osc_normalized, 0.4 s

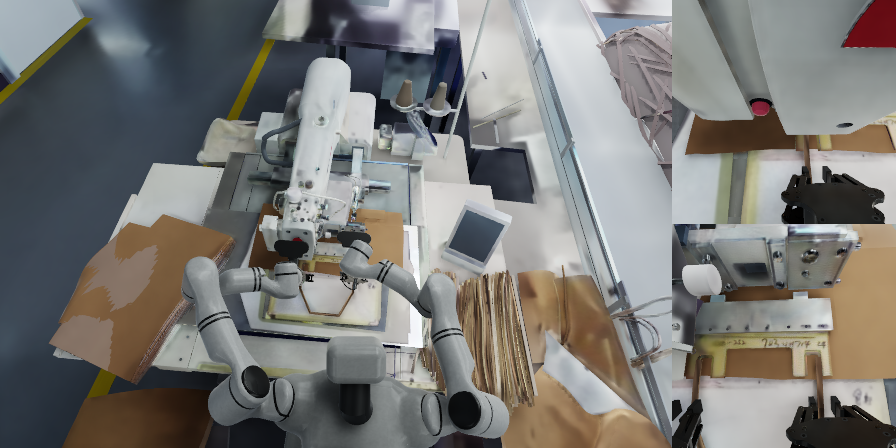R 432 14 33, 25 0 -97, 0 -100 0, 23. L 431 187 34, 45 0 -89, 0 -100 0, 23. Camera -147 42 1201, 57 3 -82, 8 -100 1

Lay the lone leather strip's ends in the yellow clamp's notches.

[-0.214, -0.074, 0.291, 0.000, 0.000, 0.000, 0.23, -0.216, 0.069, 0.293, 0.000, -0.001, -0.001, 0.22]
